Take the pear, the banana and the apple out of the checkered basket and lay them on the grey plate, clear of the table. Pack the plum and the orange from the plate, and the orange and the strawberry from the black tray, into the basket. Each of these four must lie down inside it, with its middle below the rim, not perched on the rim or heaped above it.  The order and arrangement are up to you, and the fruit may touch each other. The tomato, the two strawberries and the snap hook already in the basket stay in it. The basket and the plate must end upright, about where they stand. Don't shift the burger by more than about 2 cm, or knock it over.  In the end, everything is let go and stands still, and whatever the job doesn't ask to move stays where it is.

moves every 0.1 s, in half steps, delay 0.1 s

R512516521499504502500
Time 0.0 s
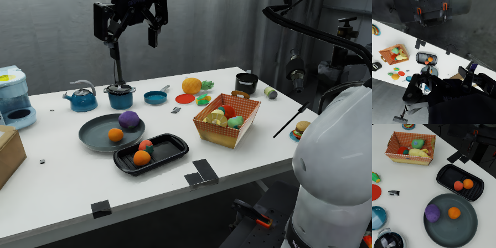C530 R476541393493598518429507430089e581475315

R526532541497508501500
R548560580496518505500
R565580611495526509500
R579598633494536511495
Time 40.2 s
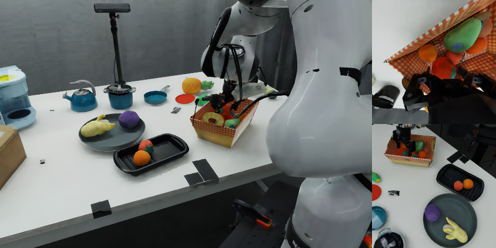C530 R542637510489597522414502449089e552505403

R497516516
R499506508
R499498502
R501492496
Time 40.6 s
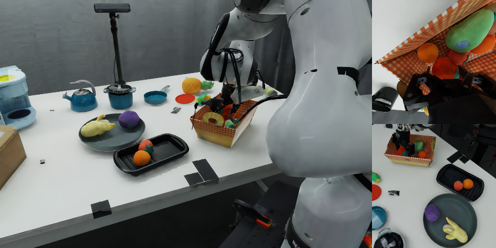C530 R541640511489597522414502449089e551508405

R501492496
R501494496
R501494496503500497460
R501494496503500497460
R502494494503500497460
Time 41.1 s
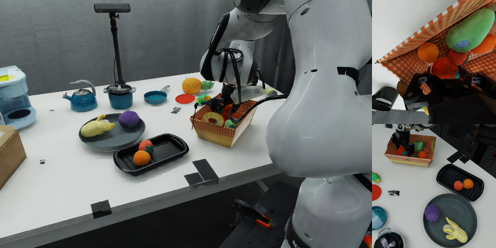C530 R541640512489597522414502449080e551508405

R500494494503498499460
R501494492501498498460
R501496492501500498460
R501496492501500498460
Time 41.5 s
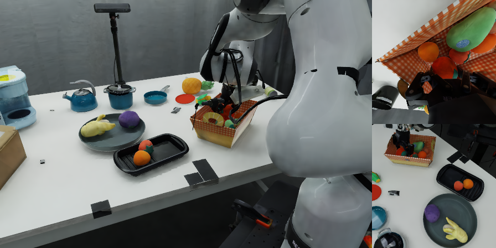C530 R541640512490597523414503449073e551508405

R501494492
R501496492
R501496492
R502498494
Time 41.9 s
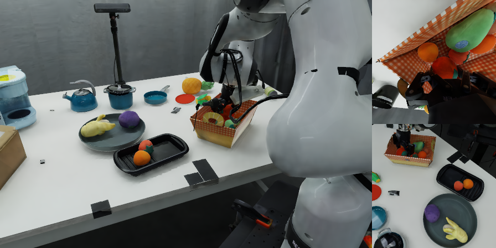C530 R541639511490597524414504449073e551507404

hold
hold
hold
hold
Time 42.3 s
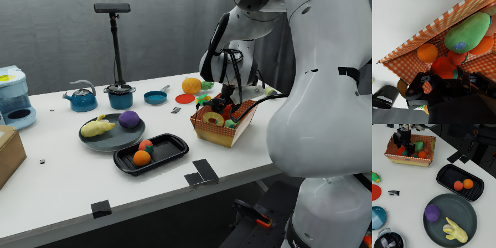C530 R541639510491597523414504449073e551506404

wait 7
R499478497
R500456494
R498408495
R496368492
R493344491496498501490
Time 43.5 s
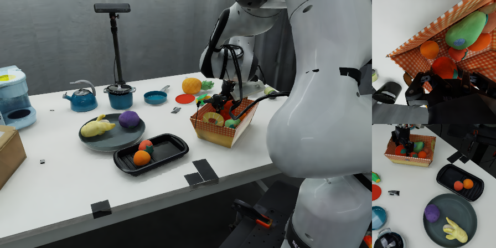C530 R542633512491596525414505449073e551503402

R489338490495496502490
R455362476494490500490
R425392466492484499490
R380434448489474496490
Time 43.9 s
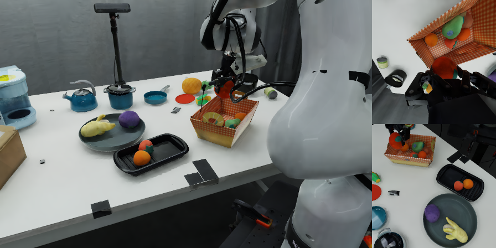C530 R538609513490596524416505447073e551494393

R351464436489468496490
R334490430487464495490
R329502426487460495490
R333512427487456494490
